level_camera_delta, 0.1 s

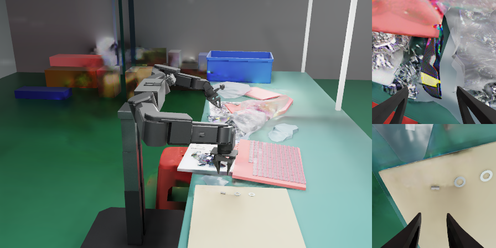R 153 691 1326, 0 100 0, 94 0 -33, 35. L 205 699 2271, 51 85 14, 28 -1 -96, 67. Base. Camera 811, 0 34 94, 100 0 0

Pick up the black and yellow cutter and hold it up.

R500500500500500500501 L502506504500498500501 B500500500
